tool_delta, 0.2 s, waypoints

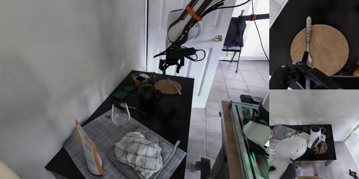R 205 417 800, 2 100 1, -95 3 -30, 88. Camera 545, -2 54 84, 100 3 0

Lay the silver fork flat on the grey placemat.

R484448518497500504501
